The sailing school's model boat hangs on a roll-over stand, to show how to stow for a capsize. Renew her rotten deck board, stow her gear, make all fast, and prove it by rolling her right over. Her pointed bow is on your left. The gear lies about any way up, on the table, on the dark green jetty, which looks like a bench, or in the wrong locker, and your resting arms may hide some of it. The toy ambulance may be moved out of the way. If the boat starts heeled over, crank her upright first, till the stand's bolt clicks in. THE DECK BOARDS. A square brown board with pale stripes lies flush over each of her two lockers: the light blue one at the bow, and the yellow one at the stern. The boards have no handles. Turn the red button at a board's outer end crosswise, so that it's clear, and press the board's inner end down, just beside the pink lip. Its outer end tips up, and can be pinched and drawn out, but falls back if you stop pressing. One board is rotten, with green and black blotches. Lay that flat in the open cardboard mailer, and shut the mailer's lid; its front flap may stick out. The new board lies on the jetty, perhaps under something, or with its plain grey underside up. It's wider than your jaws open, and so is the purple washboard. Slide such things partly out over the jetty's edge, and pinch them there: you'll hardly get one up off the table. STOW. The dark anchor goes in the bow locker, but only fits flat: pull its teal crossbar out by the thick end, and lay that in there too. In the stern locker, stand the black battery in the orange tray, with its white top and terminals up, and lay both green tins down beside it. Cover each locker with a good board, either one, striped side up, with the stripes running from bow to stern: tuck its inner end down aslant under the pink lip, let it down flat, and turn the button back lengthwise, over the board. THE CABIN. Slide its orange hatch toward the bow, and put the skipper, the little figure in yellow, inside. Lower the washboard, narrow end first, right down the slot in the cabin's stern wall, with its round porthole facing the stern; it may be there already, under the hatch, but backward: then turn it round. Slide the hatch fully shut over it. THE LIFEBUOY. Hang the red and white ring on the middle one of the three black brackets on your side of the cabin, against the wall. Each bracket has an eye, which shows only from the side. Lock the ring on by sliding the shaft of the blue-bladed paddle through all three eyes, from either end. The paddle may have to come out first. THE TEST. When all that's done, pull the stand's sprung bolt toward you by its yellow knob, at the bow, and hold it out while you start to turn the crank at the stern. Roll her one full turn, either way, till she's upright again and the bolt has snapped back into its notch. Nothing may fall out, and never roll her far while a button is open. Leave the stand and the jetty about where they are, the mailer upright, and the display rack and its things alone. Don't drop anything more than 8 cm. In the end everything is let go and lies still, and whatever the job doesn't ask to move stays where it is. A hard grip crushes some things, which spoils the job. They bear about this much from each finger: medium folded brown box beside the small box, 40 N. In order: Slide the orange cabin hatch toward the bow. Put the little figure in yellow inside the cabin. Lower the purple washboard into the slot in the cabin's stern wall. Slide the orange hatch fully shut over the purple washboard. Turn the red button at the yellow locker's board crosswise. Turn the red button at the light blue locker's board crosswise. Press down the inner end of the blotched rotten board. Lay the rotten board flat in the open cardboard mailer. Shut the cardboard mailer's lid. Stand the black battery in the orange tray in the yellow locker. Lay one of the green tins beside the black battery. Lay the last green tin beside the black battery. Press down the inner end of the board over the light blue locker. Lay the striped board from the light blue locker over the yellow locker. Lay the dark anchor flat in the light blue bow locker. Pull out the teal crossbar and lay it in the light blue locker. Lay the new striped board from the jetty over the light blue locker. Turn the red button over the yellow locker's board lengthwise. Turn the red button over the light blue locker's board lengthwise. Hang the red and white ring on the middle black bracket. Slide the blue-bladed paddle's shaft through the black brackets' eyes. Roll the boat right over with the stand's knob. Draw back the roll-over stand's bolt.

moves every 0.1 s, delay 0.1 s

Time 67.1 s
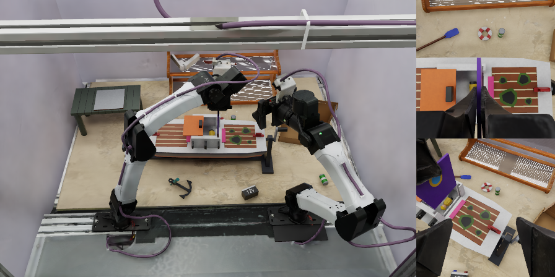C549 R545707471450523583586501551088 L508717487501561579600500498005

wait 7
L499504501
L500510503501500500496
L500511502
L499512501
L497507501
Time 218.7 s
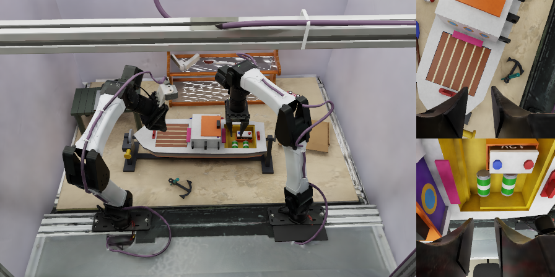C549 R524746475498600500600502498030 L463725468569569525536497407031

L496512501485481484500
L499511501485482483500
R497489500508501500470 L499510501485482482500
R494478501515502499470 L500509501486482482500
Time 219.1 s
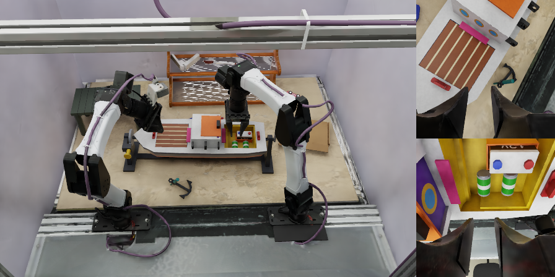C549 R524746475498600500600502498025 L459728469570564532553483417030

R487467502522503498481 L499509501486482482500
R481456504527505498500 L499509501486482482500
R475452507531507502500 L499509502486481482500
R475456508530509504500 L499509502486481482500
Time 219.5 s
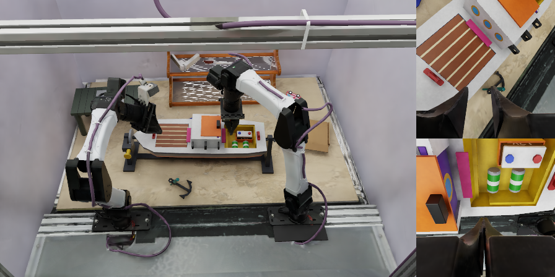C549 R518740474500599514600500500000 L456730469571558539565466432030

R473464508529511504500 L499508502486482482500
R466467512529512506500 L498508503487483482500
R471472515525511506500 L500507503490487485500
R467479517523511506500 L500507502490488487500
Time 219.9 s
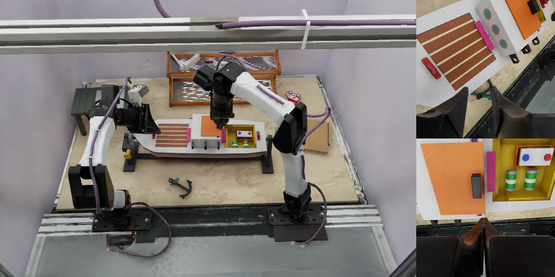C549 R509731473499593536600503497000 L454732470571553547571450450030

R464488518521512504500 L501506502491489487500
R458493518520512502500 L499507502491489488500
R454499516521511502500 L498509501490488487500
R456503515522511502500 L498509501490488487500
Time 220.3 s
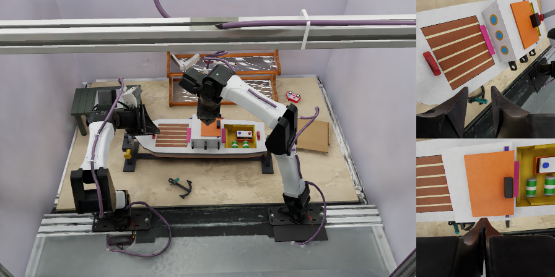C549 R497729475498586551599507492000 L453734470569550552571440463030

R464505514522512501500 L498509501490488487500
R465509516523511499500 L498509502490487487500
R467512517522510497500 L498508502490487487500
R472515517521508495500 L498509502491488488500
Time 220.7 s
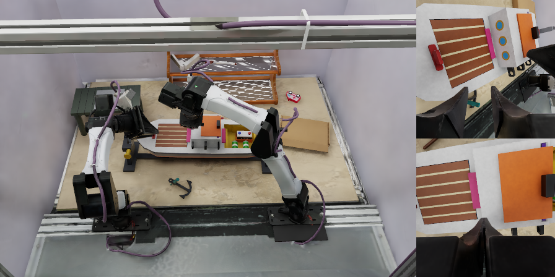C549 R484734475503578562599506487000 L452735471567548557569431477030

R482516515518507495500 L498508502492489489500
R493513513516506496500 L498508503493491491500
R497507512515505498500 L498508503494493492500
R498506511514504499500 L498508503495494494500
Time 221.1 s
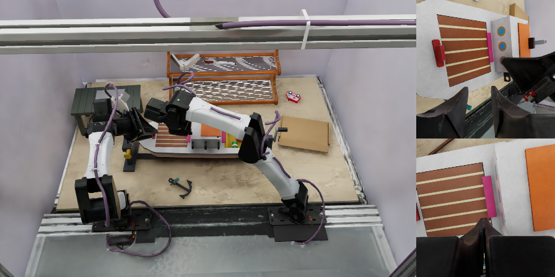C549 R478741476510571569599501485000 L451736471565547560565425488030

R497502510513503500500 L498509502495495495500
R496500509512502501500 L499509501496496495500
R497498508511502501500 L499509501496496496500
R498498508511502501500 L498509501496496496500
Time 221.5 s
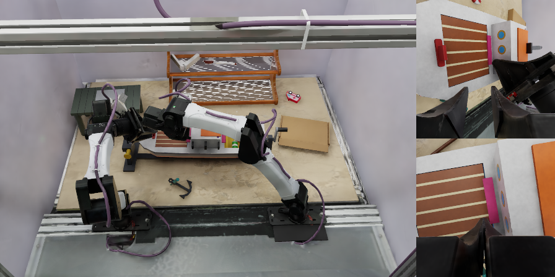C549 R477747477513567573599499483000 L450736471564546562562422494030

R498498507511502501500 L499509501497496496500
R498498507510502501500 L498509501497496497500
R499494506509502501500 L499509501497497498500
R500491506508502502500 L499508501498498498500
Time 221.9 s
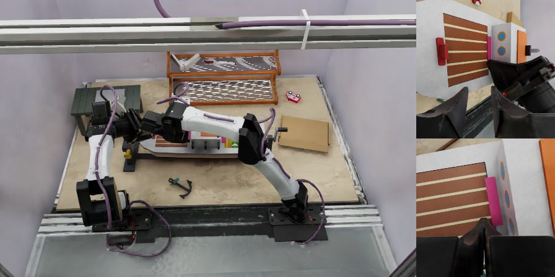C549 R476749478514564575599498483000 L450736471563545563560420497030

R501491506508502501500 L499508502
R501492506507502501500 L498509502
R502492506507502501500 L499508501
R502492505507502501500 L499505501
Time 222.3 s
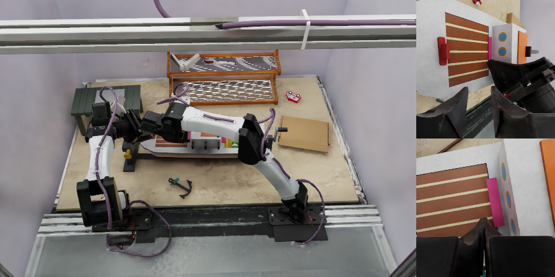C549 R476749478514563576599499483000 L450737471563545563559419498030

R502493504506501500500 L500502501
R501493503504501501500
R501492502503500501500
R501493501
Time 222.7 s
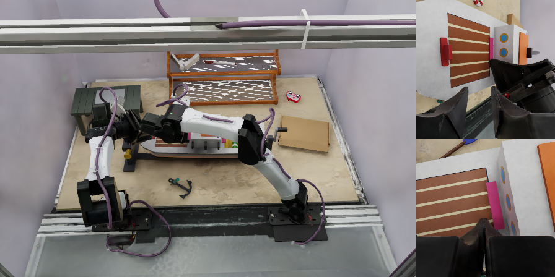C549 R476749479515560579598500482000 L450738472563545564559419499030

R501495500
R501494500
R501495499
R501496499
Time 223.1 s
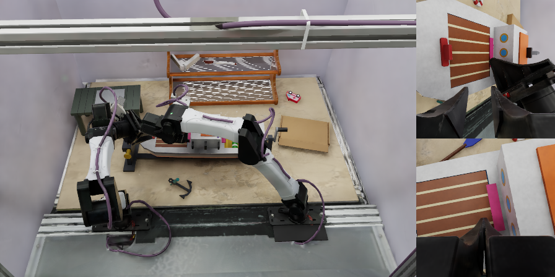C549 R476748480515558580598500482000 L450738472563545564559419499030

R501497499
R500500500
R500502500
R500503500
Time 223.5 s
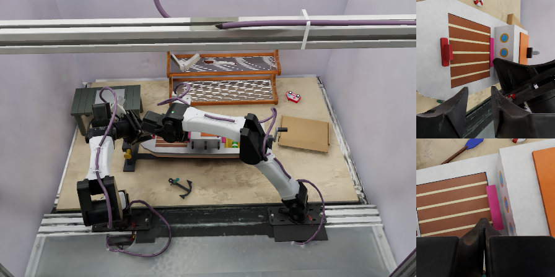C549 R476747479514558580598502482000 L450738472563545563559419499030

R500503500
R500503500
R500503500
R500503500
R500503500
R500503500
R500502500
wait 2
R501507499
R502512499
R502515499
R500510500
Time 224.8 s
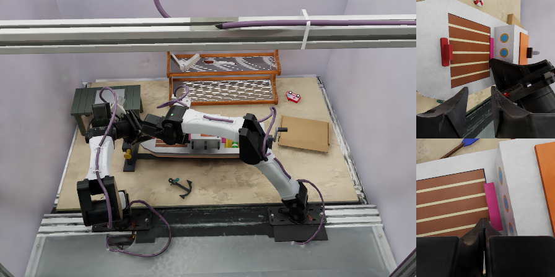C549 R477749479515558580598499482000 L450738472563545563559419499030

R498500500500501504500
R497498500500501504500
R498500500500500504500
R497501500500500504500
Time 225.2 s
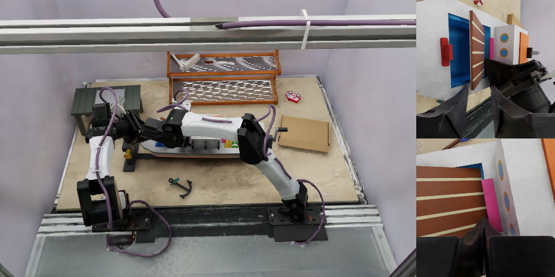C549 R478754479516559579598497482000 L450738472563545563559419499030

R497503499500500504500
R497504499500500503500
R497505499500500503500
R497505500
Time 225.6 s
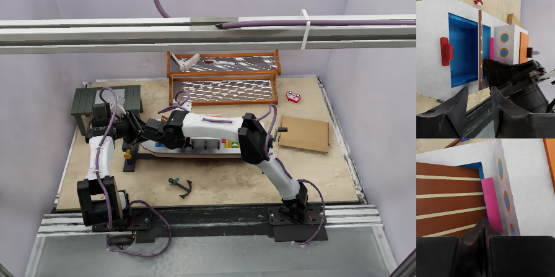C549 R478754479515558580598499482000 L450738472563545563559419499030

R497505500
R497504500
R497504500
R497504500
R497504500
R497504500
R497504499
R497504499 L505504502
R497504500 L511508504
R497504500 L513510506
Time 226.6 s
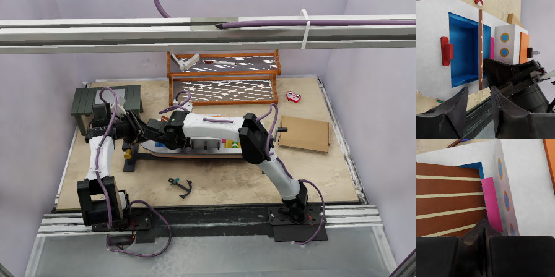C549 R478754479515558580598500482000 L450739471563546563558419500030

R497504500 L514507509
R497504500 L510502512504498501500
R497504500 L506499512504498501500
R497504500 L505499511504498501500
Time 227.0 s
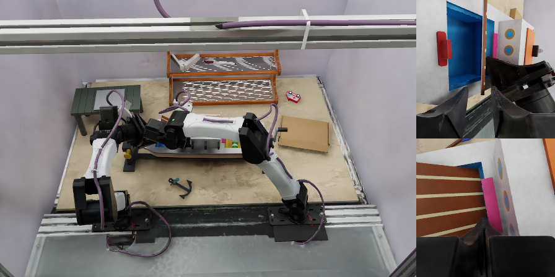C549 R478754479515558580598500482000 L454743471564547561558419502030

R497504500 L505499510504498501500
R497504500 L507500509504499501500
R497504500 L507501509504499501500
R497504500 L506500510505499501500
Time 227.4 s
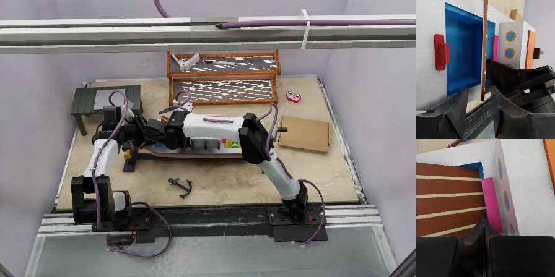C549 R478754479515558580598500482000 L456745472564547561558419502030

R497504500 L504498509505499501500
R497504500 L502496508505499501500
R497504499 L501494507505499501500
R497504499 L501495506504499501500
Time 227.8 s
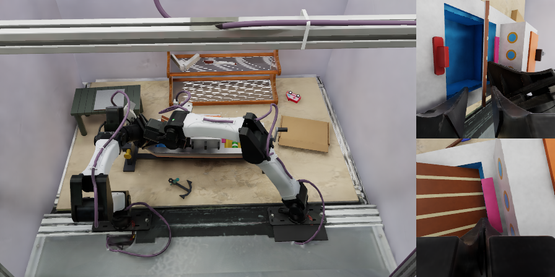C549 R478754479515558580598500482000 L457746473563547561558419502030

R497504500 L501495506504499501500
R498504500 L502495505504500501500
R498504500 L501495505504500501500
R497504500 L501496504
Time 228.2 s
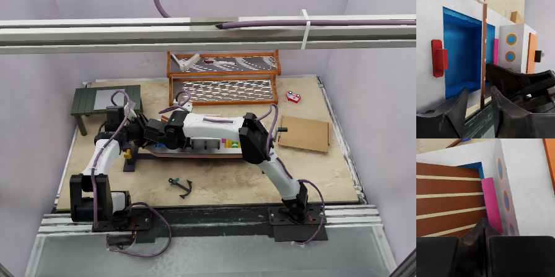C549 R478754479515558580598500482000 L457745474563547562559419501030

R498504500 L500498503
R498504500 L500498501
R497503500
R497504500
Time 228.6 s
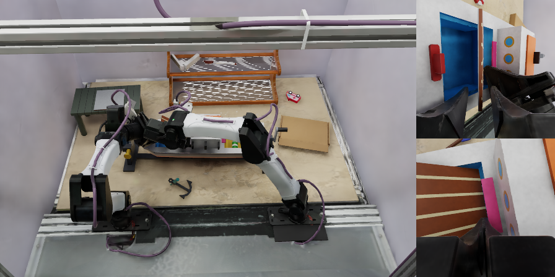C549 R478754479515558580598500482000 L457745475563546563559419499030

R497504500
R497504499 L500500500500500500470
R497504499 L500500500499500500470
R498504500 L500500500499500500481
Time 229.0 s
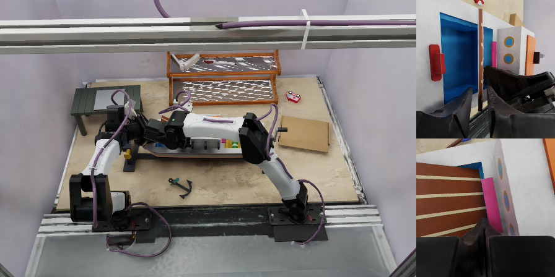C549 R478754479515558580598500482000 L457744475563545563559419499012

R498504500
R498504500
R497504499
R497504499
R497504500
R498504500
R498504500
R497504499
R497504499
R497504499
R498504500
R498489500
R498474500
R498470499
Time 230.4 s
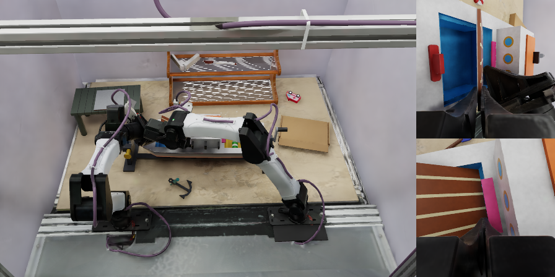C549 R477754479514558580598501482000 L458744475563546563559419500005

R501464499499496499500
R509467497499492495500
R512471495498486493500
R511464495499481495500
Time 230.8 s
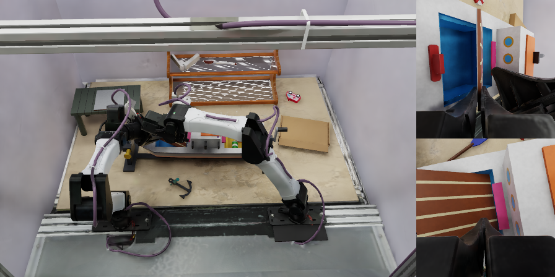C549 R475747479509560580599504486000 L458744475563546563559419500005

R510457495499477498500 L493496499
R507453497500475500500 L487491499
R504455499501474501500 L482487499
R504461501501474500500 L479485499
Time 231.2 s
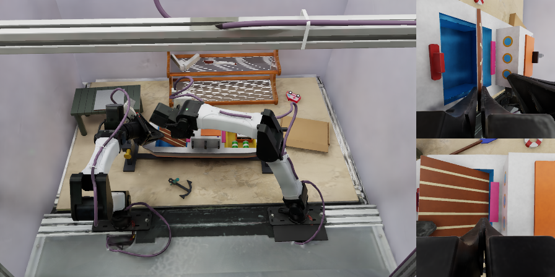C549 R477739476494562578600502506000 L456743475563546563559419501005

R502473502501481499500 L480485498502501500496
R500481503501488499500 L482487498503502500496
R500487503501494499500 L484489498503502501496
R503492502501497498500 L489492499503502501496
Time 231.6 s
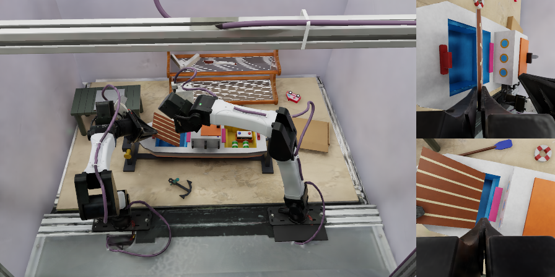C549 R477733476480562576597503523000 L450739475562546563557418503005

R505492503 L493491499503503501496
R505492503 L495490499504504500496
R505492503 L493489499504503500496
R504492503 L493488499505503499496
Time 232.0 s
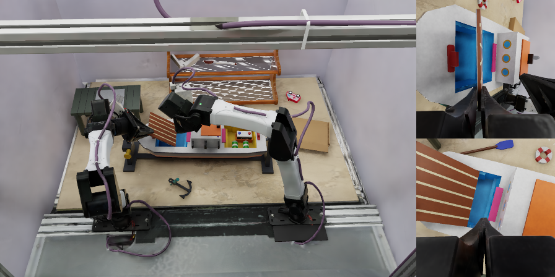C549 R477733476479562576597501526000 L448739475561548563558419505005

R503492502 L493486499505504499496
R502492501 L496486499506504499496
R502492500 L499487500506505499496
R501492500 L502488499507505499496
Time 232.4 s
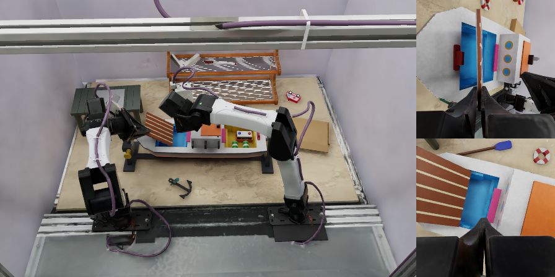C549 R477733477480562576597500526000 L445738475561549563558419507005

R501494500 L503487499507505499496
R501496500 L502487500507504499496
L502487500507504499496
L502488501507503499496
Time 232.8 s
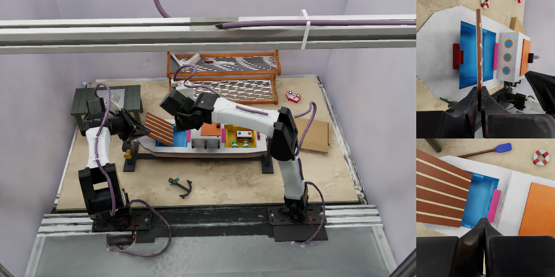C549 R477730477479562576597501526000 L445738474562549562558419506005

L501490501506503500496
L501493501505502500496
L500494502504501501496
L500496502
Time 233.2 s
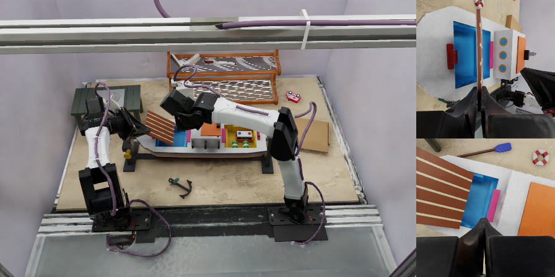C549 R477730477479562576597501526000 L446736474564546562557418501005

L499498502
hold
hold
hold
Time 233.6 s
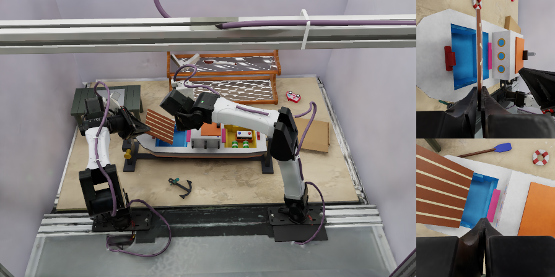C549 R477730477479562576597501526000 L445735475564545562558418499005

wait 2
R512494501499500507540
R525486502497501514540
R524486502497500514540
R525476502497500520514
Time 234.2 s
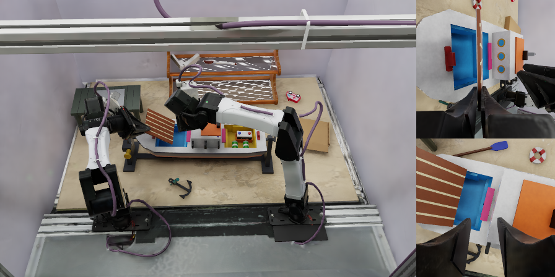C549 R483730477479562576597504524040 L445735475564545563558418499005

R519477500497498524510
R512494497495497518500
R515492498495497520500 L505492501500499492496
R514486499495497523500 L510483501501498484496
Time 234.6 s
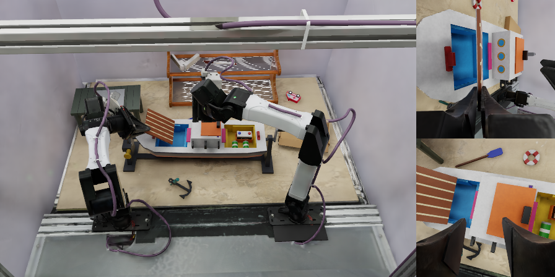C549 R494721478470557576595521521051 L445735475564544563558418499005

R522486498494496526500 L522475502502498476496
R527479499494496528500 L534473500502499470496
R522476498495495529500 L543476500501500469496
R516478496495494527500 L548476502500501470496
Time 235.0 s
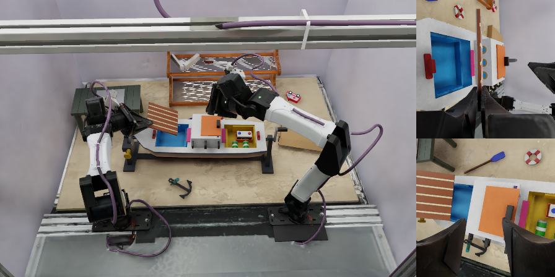C549 R506715480460552576589542518051 L450729476568530567544410497005

R507487496495493522500 L541477505500499474496
R504492496494492519500 L538478509500496476496
R505493497495492519500 L537480511500494477496
R508491497495493519500 L540480511500494476496
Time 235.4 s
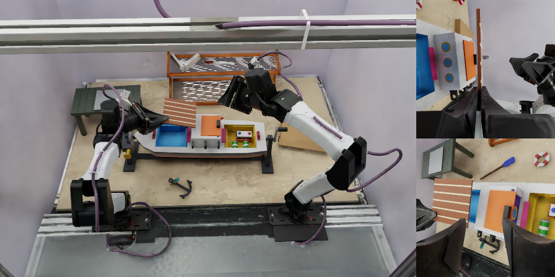C549 R515708480451544575579560516051 L465722476576513564522403494005

R502493496496493515500 L526487511499493482496
R501490495497492516500 L524489514498492482496
R501491496497492516500 L525489515498491482496
R507491498496493517500 L536489513499493480496
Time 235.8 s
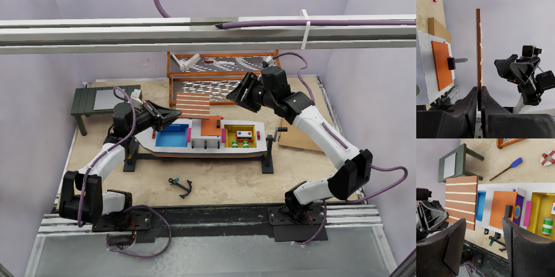C549 R521705480446539574570570514051 L476716477577500564506401492005

R504492498497493515500 L528495510498494483496
R503489496498492516500 L525492512499492482496
R504489497498491516500 L524487513500491481496
R507490498497492516500 L530486510501493480496
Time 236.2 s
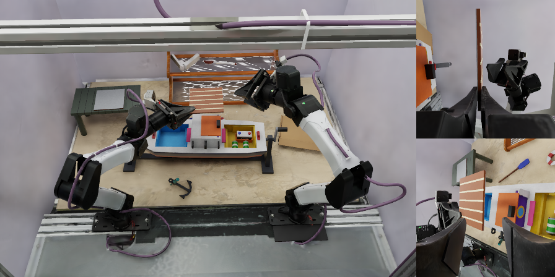C549 R527701481442533575560579512051 L487714479575490565493400493005

R504490498498492515500 L524488508500494483496
R500491496498491514500 L516482509501493483496
R498493496498490512500 L511475508503493483496
R499494498498491511500 L512474506504494483496
